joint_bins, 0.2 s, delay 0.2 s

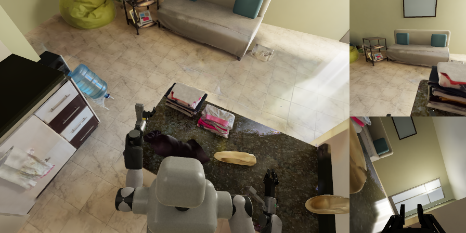R joints -74 12 43 -117 -31 -29 -30, 214 -503 142, 96 -23 13, -20 -30 93, 21. L joints -10 8 -2 -116 -7 50 -6, 574 234 174, 96 -10 -26, -10 -99 1, 70. Camera -97 38 1135, 54 1 -84, 6 -100 2

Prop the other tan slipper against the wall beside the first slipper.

130 157 128 136 100 98 136 79 128 128 128 128 128 128 128 255
